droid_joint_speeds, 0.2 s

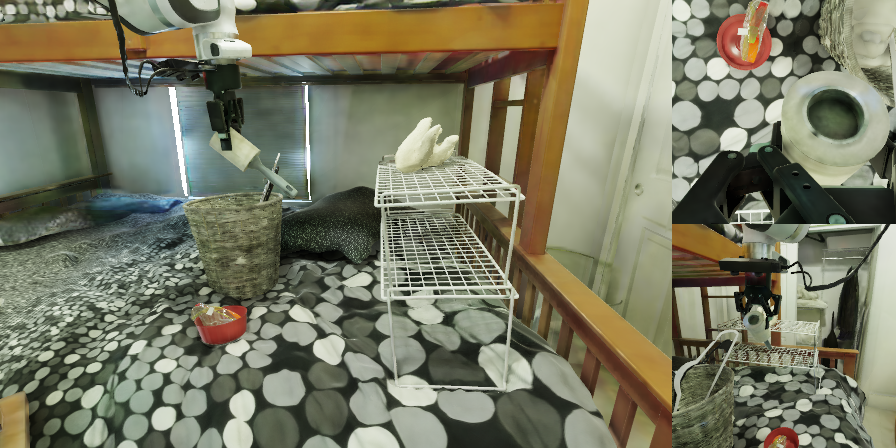R joints 57 8 -33 -95 4 107 69, 559 282 428, 7 3 -100, 70 71 7, 61. Camera 218 -503 505, 60 74 -30, 78 -63 0

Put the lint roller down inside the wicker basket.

[-0.02, -0.04, 0.06, 0.04, 0.35, 0.05, 0.22, 0.76]
